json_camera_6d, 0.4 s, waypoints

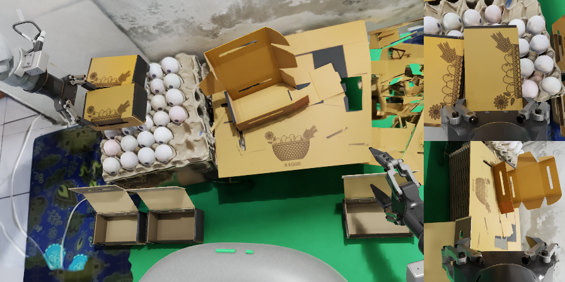R 307 52 704, -22 -54 81, -27 -77 -58, 97. L -299 -82 955, 50 31 81, -3 94 -34, 88. Camera 1006, -32 -33 -89
{"right": {"position": [0.307, 0.052, 0.704], "rotation": [-0.936, 0.352, -0.022, -0.274, -0.766, -0.582], "gripper": 0.097}, "left": {"position": [-0.299, -0.082, 0.955], "rotation": [0.864, -0.145, -0.482, -0.033, 0.939, -0.342], "gripper": 0.088}}

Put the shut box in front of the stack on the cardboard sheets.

{"right": {"position": [0.307, 0.052, 0.704], "rotation": [-0.935, 0.353, -0.022, -0.275, -0.765, -0.582], "gripper": 0.097}, "left": {"position": [-0.305, -0.089, 0.938], "rotation": [0.864, -0.146, -0.481, -0.032, 0.939, -0.342], "gripper": 0.084}}
